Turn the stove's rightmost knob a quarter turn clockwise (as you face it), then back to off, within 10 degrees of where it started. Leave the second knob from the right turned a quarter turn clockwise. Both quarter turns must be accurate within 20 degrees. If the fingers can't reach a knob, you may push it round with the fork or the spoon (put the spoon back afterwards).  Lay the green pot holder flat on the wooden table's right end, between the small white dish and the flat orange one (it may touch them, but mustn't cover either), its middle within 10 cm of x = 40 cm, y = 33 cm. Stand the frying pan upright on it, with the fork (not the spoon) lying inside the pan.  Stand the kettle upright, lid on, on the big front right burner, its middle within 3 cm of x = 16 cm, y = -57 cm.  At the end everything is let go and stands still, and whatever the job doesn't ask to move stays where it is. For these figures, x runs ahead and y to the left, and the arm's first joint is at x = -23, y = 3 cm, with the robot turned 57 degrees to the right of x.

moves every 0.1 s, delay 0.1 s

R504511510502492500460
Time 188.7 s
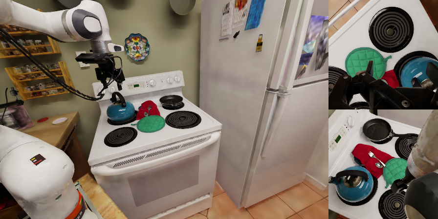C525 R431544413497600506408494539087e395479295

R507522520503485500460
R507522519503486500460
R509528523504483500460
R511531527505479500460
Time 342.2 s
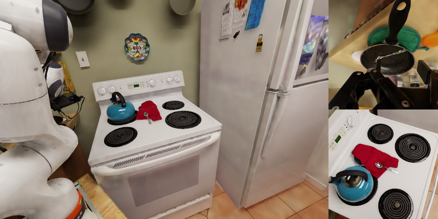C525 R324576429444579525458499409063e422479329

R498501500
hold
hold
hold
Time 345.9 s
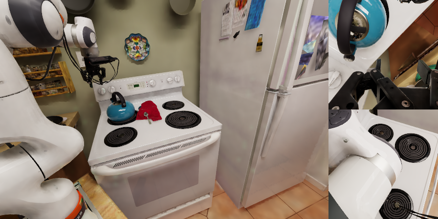C525 R390546456484598509444499417063e417478330

R540495521494504491500
R543495522493504491500
R542496519494504491500e451515536
R540497517494504492500
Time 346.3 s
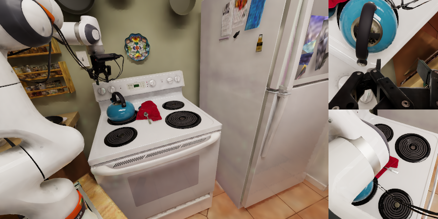C525 R398544463489599507443500418063e406480337

R536498514494504492500
R532497511494503493500
R530497508495503494500
R529497505495503495500
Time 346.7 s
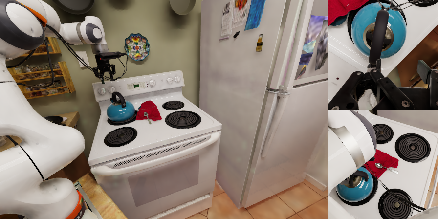C525 R403544468495600505442501419063e396484345

R528496502495504497500
R526495500496504498500
R525495500496504498500
R524495500496504498500
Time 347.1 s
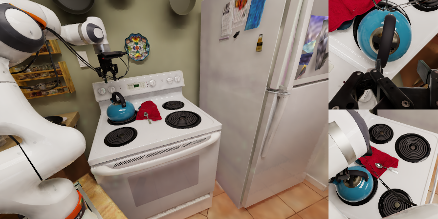C525 R407544471499600503442502419063e392487349

R522495498496504499500
R519496497496503499500
R517496495497503500500
R516496494497503501500
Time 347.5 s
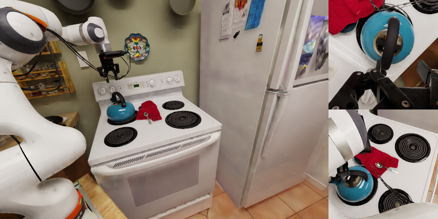C525 R409544472501600502441502419063e391488352

R515495493497503501500
R515495493497503501500
R513495494498503501500
R508497496
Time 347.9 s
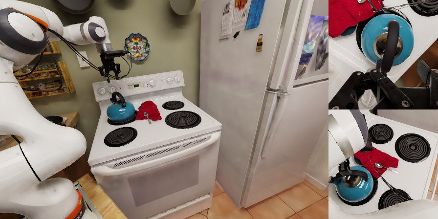C525 R411544471501600501440501420063e392489353

R503498498
R498499498
R497500499
R498500499
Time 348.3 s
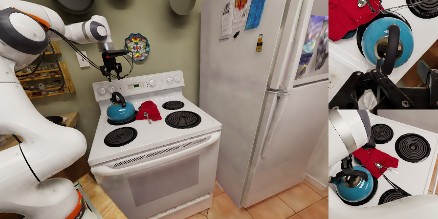C525 R413543471500600500439500421063e392489353

hold
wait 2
R496513504500505500500
R492527510500510500500
R492530511500510500500
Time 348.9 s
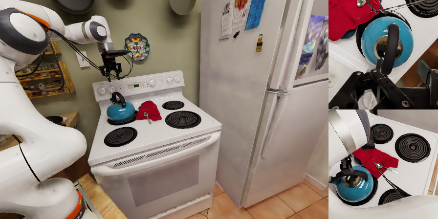C525 R412544471500600499438499422063e392489353

R493540515501510499500
R496543516501510498500
R497543516502510499500
R500532513502507499500
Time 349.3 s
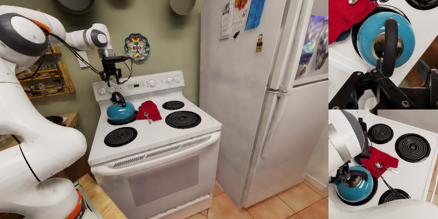C525 R409553473499600498431498428063e390491355

R502528511502505499500
R503523508502503499500
R503522507502502499500
R502521507
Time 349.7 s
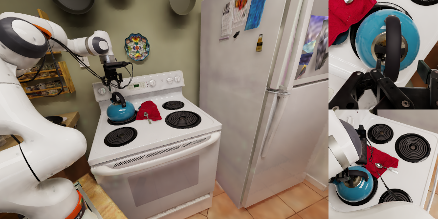C525 R408561474499600498428498430063e387493357

R502519507
R502518507
R502517507
R502516506
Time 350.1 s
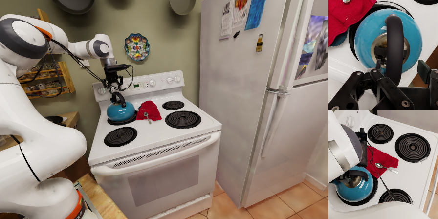C525 R408565474499600497428498431063e387493357

R502516506
R502514506
R502511506
R502508506
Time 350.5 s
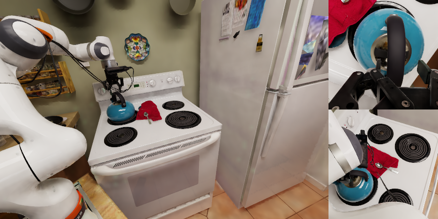C525 R409567474499600497427498431063e387493357

R502507506
R501506506
R501506505
R500504503
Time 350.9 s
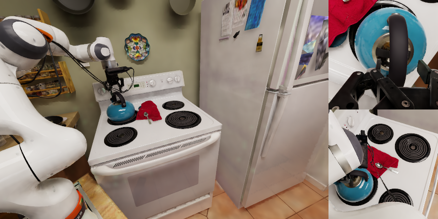C525 R409568475500600498427499431063e386493358

R500502501
hold
hold
hold
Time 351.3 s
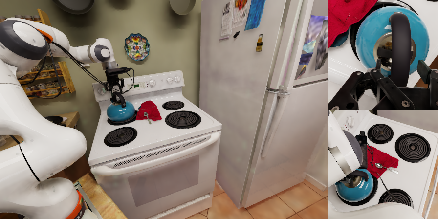C525 R409569476500600499427500431063e386494358

hold
R500499499500500500460
R501499499500500500460
R501499499500500500460
R501499499500500500460
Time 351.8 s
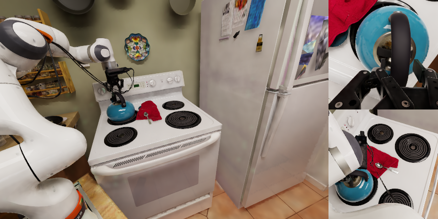C525 R409569476500600499427500431045e386494358

R501499499500500500460
R500499499500500500469
R500499499500500500469
R500499499500500500469
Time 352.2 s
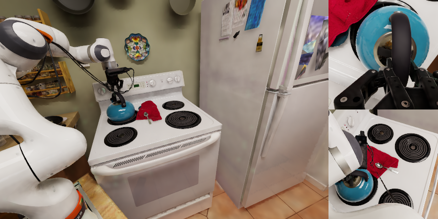C525 R409569476500600500427500431031e386494358

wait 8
R500492500
R500484500
R500474499500501501490
R500463499500502501490
R506447497500504500490
R512433495501505500490
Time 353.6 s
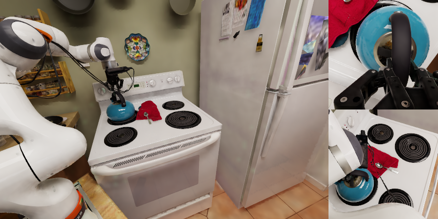C525 R409567475500600499427499432031e386493357

R524439489501506500490
R534451484501506499490
R538465480500506499490
R540476477500506499490
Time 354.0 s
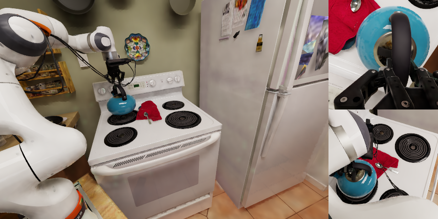C525 R416555473500600500424500435031e390491355

R540483476500505500490
R537485476500504500490e513488484
R538486478501504500490e514488484
R539485479501503500490
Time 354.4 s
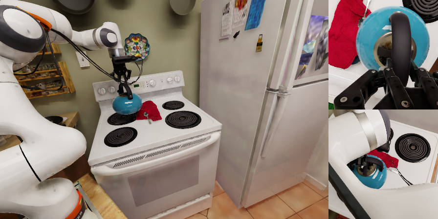C525 R429552465500600499421499439031e394487351

R538486482502503499490
R540487483502502499490
R542487485502502499490
R541488487503502499490
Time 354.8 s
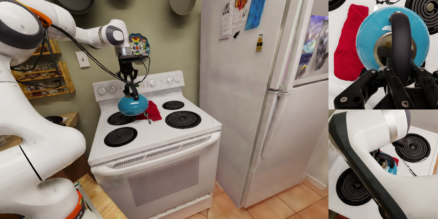C525 R441552458499600498418498443031e398485348

R544488489503502499490
R547489491503503498490
R546489492502503498490
R549490494502503497490
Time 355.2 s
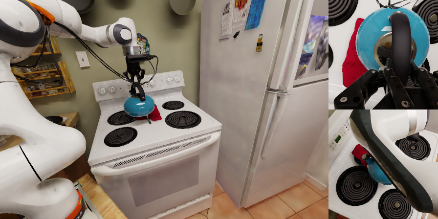C525 R453552453498600498416497445031e402484346

R551490496502503497490
R549491498502502497490
R550493502502503497490
R550493505502503497490e503516530
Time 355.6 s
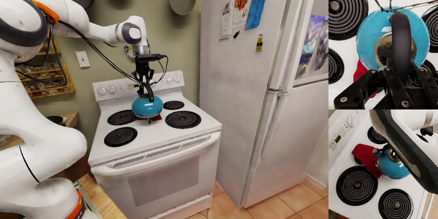C525 R467552448497600499414497448031e405484347

R549493508501503497490
R550494511500503496490
R551496511499503496490
R549497511498502496490
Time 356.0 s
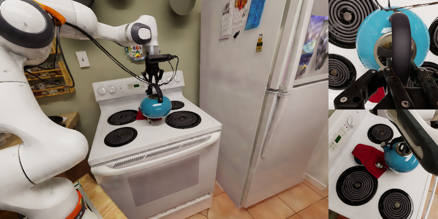C525 R481553447497600502412498452031e407486352

R549497510498502497490
R550497511498503497490
R549496511498503498490
R550497511498503498490
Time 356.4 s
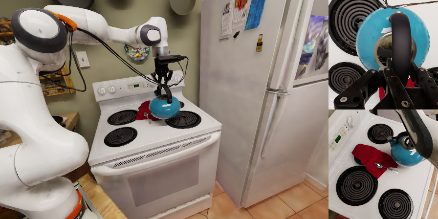C525 R495556447498600501411499455031e411492360

R551497511498502498490
R550497511498502498490
R550500511499502499490
R547503511499502499490
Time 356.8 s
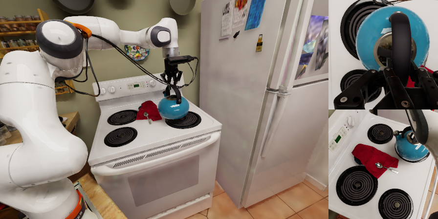C525 R508558448499600501409499458031e419498368

R542504510
R530500509
R519502509
R510503509
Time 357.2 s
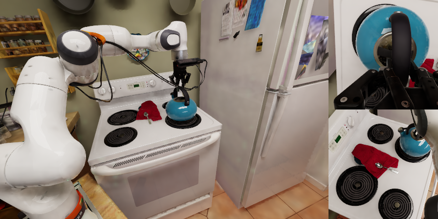C525 R520562448499600500408500460031e427505372

R506504509
R505500508
R506499507
R507498506
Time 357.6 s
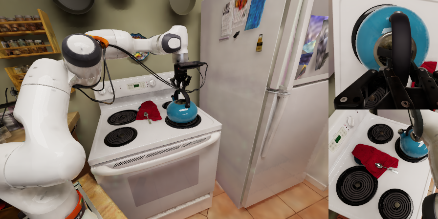C525 R520566449499600498408498460031e428507374

R507498506
R507500506
R507501506
R507502507
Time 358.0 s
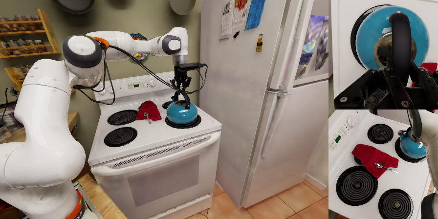C525 R520568449499600498409498460031e428508374

R506501507e502505503
R505501506
R505500506
R505500505
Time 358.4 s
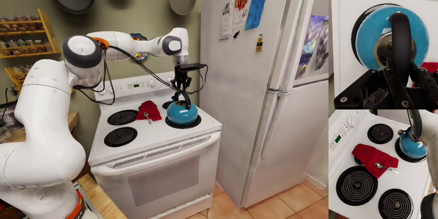C525 R520569449499600499409498460031e428508375

R505500505
R505500505
R505500505
R505500504
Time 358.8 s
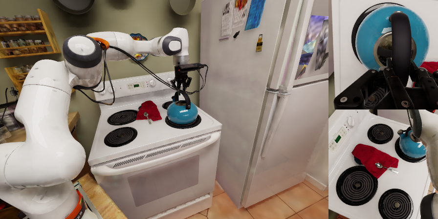C525 R521569450499600500409499459031e428508375

R504500503
R503500501
R503499500
R502499500
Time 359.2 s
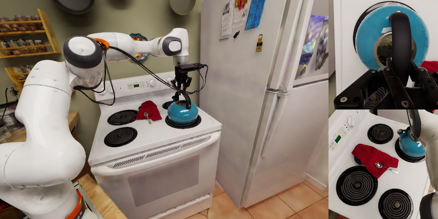C525 R521569451499600500409500459031e428509375

R502499500
R502499499
hold
hold
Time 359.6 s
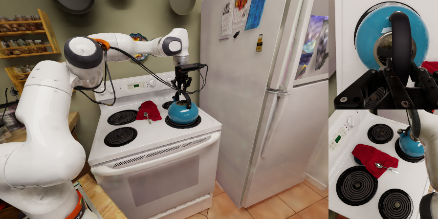C525 R522569451500600500409500459031e428509375

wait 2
R498499499
R498499500
R498499500500501500535
R498499500500501500535
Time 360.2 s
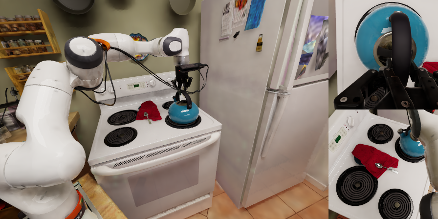C525 R522569451500600500409500459031e428509375

R498499500500501500535
R497501498499501501526
R496505497499501502517
R496505497499501502508
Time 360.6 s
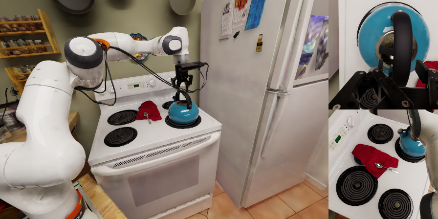C525 R523567451501600501409501459061e428509375

R496505497
R497505498
R498504498
R498503499
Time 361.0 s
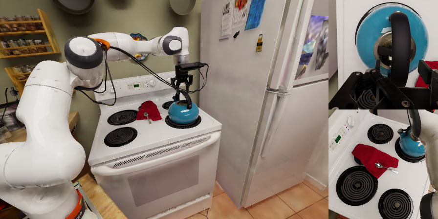C525 R522568451500600500408500460065e428509375

R499502499
hold
hold
hold
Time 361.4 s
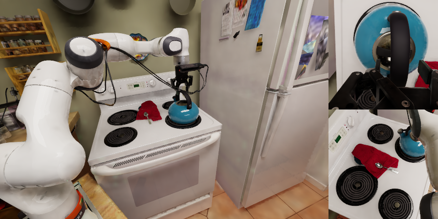C525 R522569450499600500408499460065e428509375

hold
R500484500
R500469500
R498450495
R495436491
R492433484
R490436479
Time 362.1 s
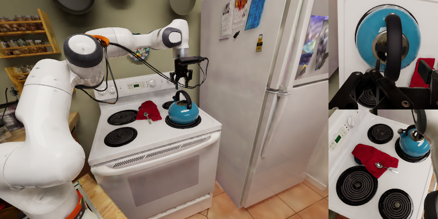C525 R521557449499600500408499460065e430507373

R492456484
R494476490
R497492496
R498500499
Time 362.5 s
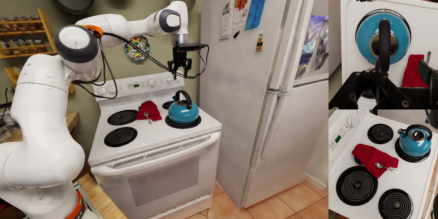C525 R519543444498600502408499460065e430502369

R498502500
R499502500
hold
hold
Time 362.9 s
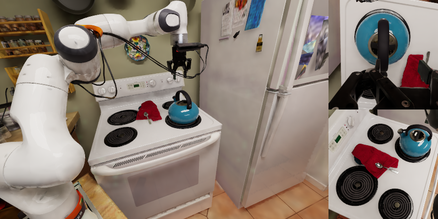C525 R518543444499600501409499460065e430502369

hold
hold
hold
hold
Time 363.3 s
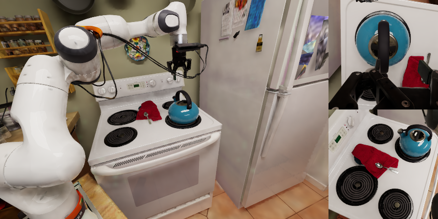C525 R518544444500600500408500460065e430503369

hold
hold
hold
hold
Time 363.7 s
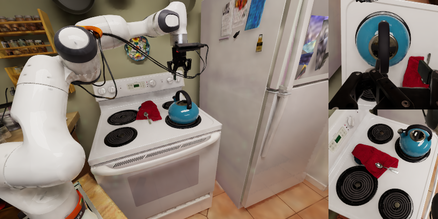C525 R519544444500600500408500460065e430503369

hold
hold
hold
hold
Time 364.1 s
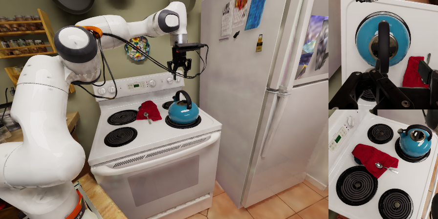C525 R519544444500600500408500460065e430503369

hold
hold
hold
hold
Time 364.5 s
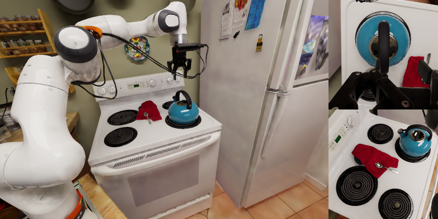C525 R519544444500600500408500460065e430503369

done
